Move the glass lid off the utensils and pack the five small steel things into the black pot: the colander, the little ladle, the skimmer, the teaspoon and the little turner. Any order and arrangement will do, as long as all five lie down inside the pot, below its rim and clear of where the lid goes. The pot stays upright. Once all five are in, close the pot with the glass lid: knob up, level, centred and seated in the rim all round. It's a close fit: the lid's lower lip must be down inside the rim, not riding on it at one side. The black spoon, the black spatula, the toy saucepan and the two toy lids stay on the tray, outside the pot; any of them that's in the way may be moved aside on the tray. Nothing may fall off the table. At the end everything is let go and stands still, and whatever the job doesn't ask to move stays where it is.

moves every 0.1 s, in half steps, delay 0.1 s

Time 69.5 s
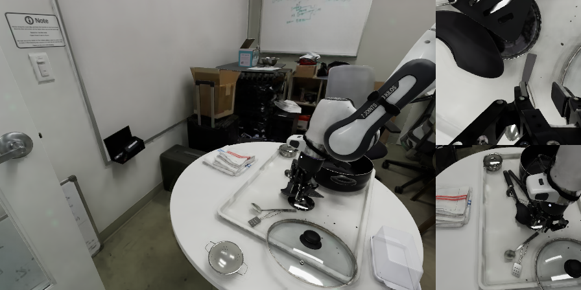C528 R568632402482598497516500401033e643488353

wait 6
R496514501501504494500
R492528500499510488500
R484550501501518477500
R478570501501526469500
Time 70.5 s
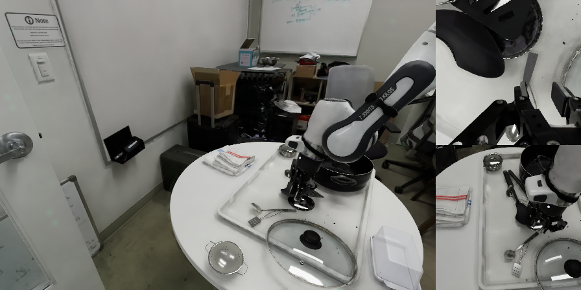C528 R567633402484599497514500401033e641490352

R474574502503526469500
R475572506504522472500
R486560509502516481500
R497548515502512489500
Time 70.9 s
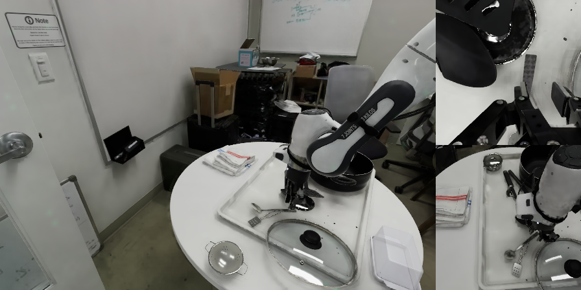C528 R563643400496600499505500400033e631497347

R508532517501508494500
R512518516499506494500
R511508512499506494500
R510502508499506496500
